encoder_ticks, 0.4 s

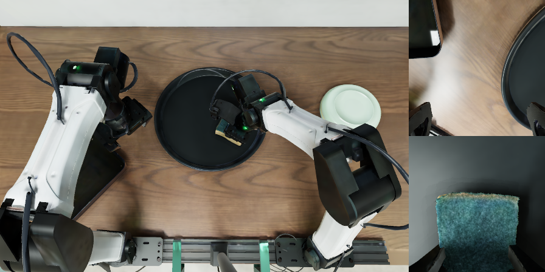R joints 26 113 69 -32 -12 -36, 349 -42 26, 13 29 -95, 90 -44 -2, 41. L joints -5 93 82 -81 1 -50, 281 225 178, -2 -1 -100, 71 -70 -1, 76. Camera 64 36 787, 33 1 -94, 1 -100 0
2339,3331,2836,1690,1909,1640,41,1995,3102,2985,1130,2061,1482,76

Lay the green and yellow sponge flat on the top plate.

2304,3253,2896,1560,1903,1631,35,1995,3102,2985,1130,2061,1482,76
